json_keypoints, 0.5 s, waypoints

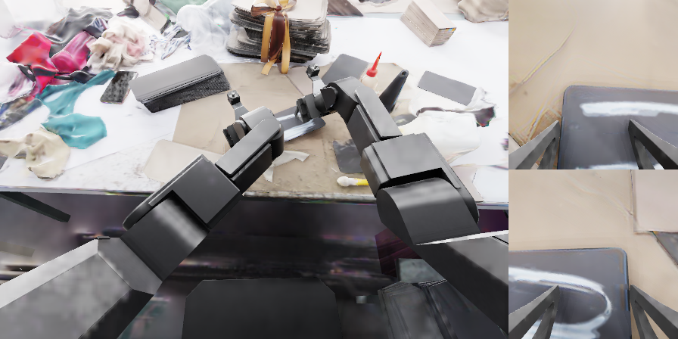R 729 -151 34, 46 27 -84, 41 -91 -6, 71. L 641 47 29, 48 21 -85, 47 -88 5, 70. Base. Camera 221 22 553, 50 -1 -86, -2 -100 0
{"right": {"points": [673.0, -183.6, 135.0, 710.1, -110.1, 36.5, 747.3, -192.9, 30.7]}, "left": {"points": [582.9, 21.5, 131.3, 662.0, 6.8, 31.5, 619.4, 86.3, 26.9]}, "base": [0.0, 0.0, 0.000]}

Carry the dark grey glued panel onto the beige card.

{"right": {"points": [672.5, -179.6, 150.7, 710.1, -104.2, 53.9, 747.5, -186.3, 46.8]}, "left": {"points": [584.4, 15.2, 153.5, 666.0, -2.4, 56.2, 625.5, 77.6, 49.3]}, "base": [0.0, 0.0, 0.001]}
